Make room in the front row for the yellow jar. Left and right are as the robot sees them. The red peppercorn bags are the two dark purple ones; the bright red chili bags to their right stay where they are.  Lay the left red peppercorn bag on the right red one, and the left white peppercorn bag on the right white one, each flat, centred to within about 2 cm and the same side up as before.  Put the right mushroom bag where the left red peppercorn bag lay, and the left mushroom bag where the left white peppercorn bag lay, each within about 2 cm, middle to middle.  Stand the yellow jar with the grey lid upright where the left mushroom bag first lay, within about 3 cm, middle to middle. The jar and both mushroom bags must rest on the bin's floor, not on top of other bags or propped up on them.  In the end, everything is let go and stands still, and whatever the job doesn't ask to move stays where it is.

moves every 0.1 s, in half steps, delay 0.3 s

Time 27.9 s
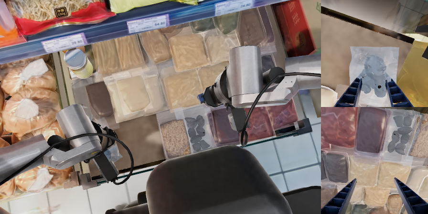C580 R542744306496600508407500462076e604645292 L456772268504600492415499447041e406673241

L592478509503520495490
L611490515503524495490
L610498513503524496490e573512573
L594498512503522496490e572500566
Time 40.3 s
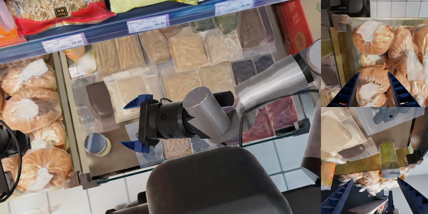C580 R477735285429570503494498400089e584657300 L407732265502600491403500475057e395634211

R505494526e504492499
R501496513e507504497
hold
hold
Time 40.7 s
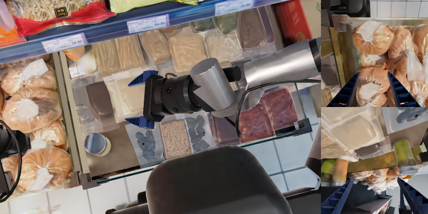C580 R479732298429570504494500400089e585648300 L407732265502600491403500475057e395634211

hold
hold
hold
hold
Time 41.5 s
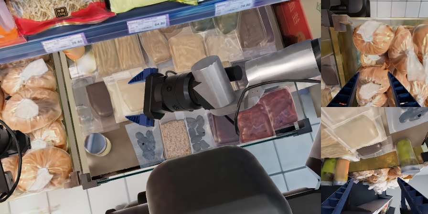C580 R479732299429570505494500400089e586648300 L407732265502600491403500475057e395634211

hold
hold
hold
hold
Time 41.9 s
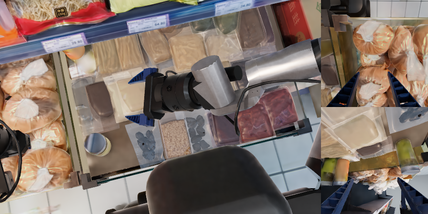C580 R479732299429570505494500400089e586648300 L407732265502600491403500475057e395634211

done
